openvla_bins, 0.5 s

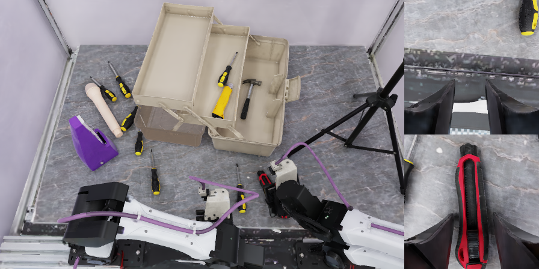R 212 177 976, -27 -27 92, 92 -36 17, 51. L 32 250 874, -2 -17 98, 100 -7 0, 35. Camera 962, -3 -50 -87

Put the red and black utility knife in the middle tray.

129 129 130 129 128 129 145 128 128 128 128 128 128 98
